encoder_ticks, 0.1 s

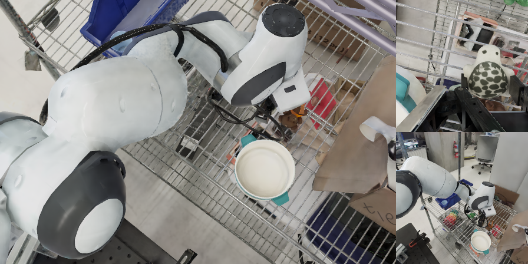R joints 15 65 -23 -74 21 133 63, 731 -43 23, -2 -10 -99, 95 30 -5, 52. Camera 352 -157 1075, 21 18 -96, 65 -76 0
2220,2783,1783,1206,2282,3557,2763,52

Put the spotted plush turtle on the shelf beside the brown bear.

2211,2804,1791,1229,2288,3577,2756,12
